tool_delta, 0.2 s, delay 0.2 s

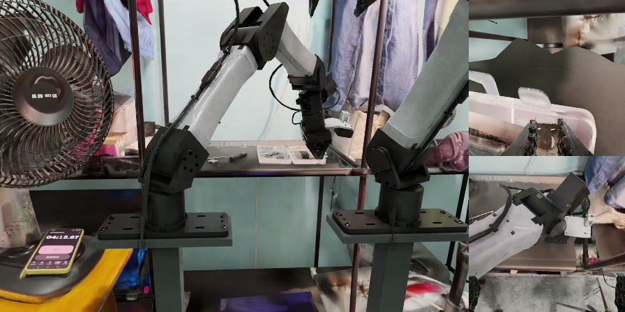R 204 -123 702, -5 72 69, 100 1 7, 94. L 241 231 884, 24 94 25, 2 26 -97, 17. Camera 251, 0 25 97, 100 0 0

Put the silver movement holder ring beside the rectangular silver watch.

R500500500 L504495486502502500515
